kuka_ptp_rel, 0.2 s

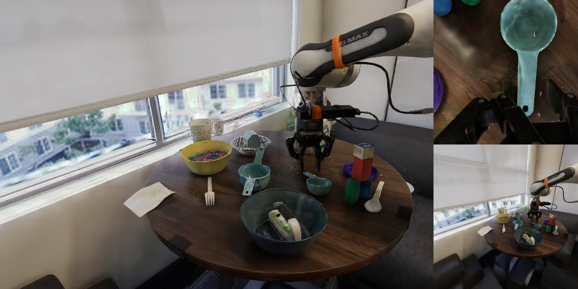R joints 0 27 -11 -87 17 98 28, 622 -40 37, -20 26 -95, 67 74 6, 44. Camera 292 604 423, 69 -61 -39, -69 -72 -9

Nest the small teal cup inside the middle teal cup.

PTP_REL {A1 -0.05, A2 -0.08, A3 0.15, A4 -0.88, A5 0.20, A6 0.88, A7 -0.19}
GRIP(44.2)
